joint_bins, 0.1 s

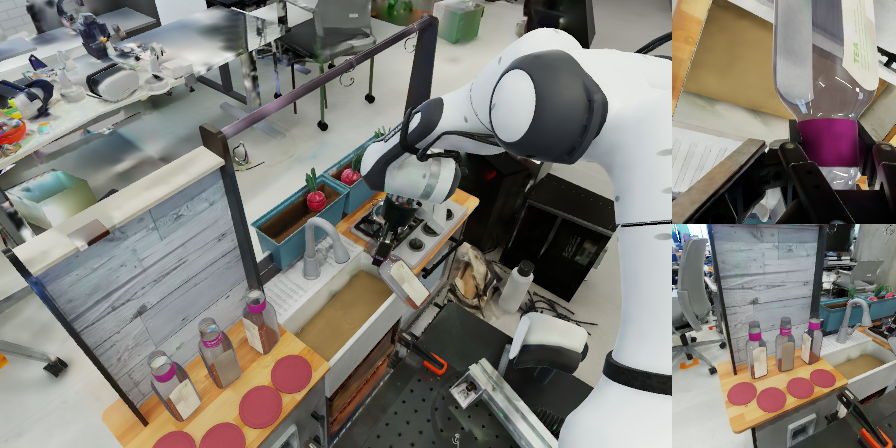R joints -42 48 10 -102 17 141 -76, 538 -275 123, 6 33 -94, -46 85 26, 40. Camera 153 295 919, 48 -52 -71, -74 -68 0

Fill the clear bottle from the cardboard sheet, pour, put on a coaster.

136 130 124 129 125 131 137 1
